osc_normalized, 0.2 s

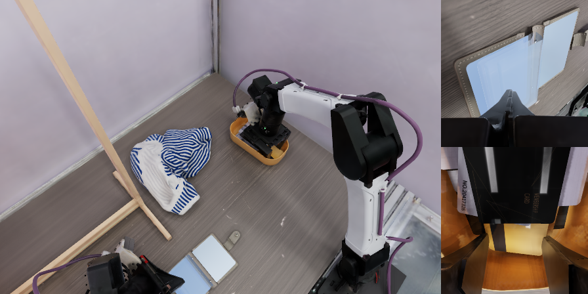R 359 -435 20, 8 -3 -100, -1 -100 3, 51. L 286 7 31, 7 -67 -74, -7 -75 66, 0. Camera 148 6 759, 38 -39 -84, -71 -70 0

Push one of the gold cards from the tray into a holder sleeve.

[0.001, -0.003, 0.017, 0.001, 0.005, -0.001, -0.02, 0.000, 0.000, 0.000, 0.000, 0.000, 0.000, 0.99]
